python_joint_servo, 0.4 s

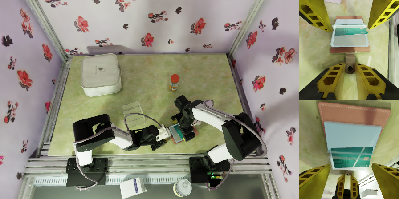R joints 30 83 42 -48 -10 94, 173 -171 38, -7 15 -99, -89 -45 0, 92. L joints -72 106 35 31 -1 -1, 140 -84 13, 27 -71 -65, -94 -35 0, 20. Camera -170 0 972, 50 -1 -87, -1 -100 0
right.servo_j([0.518, 1.455, 0.734, -0.833, -0.167, 1.634])
right.gripper.move(0.092)
left.servo_j([-1.258, 1.858, 0.618, 0.536, -0.016, -0.014])
left.gripper.move(0.020)

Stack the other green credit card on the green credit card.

right.servo_j([0.516, 1.473, 0.708, -0.800, -0.196, 1.629])
right.gripper.move(0.093)
left.gripper.move(0.016)
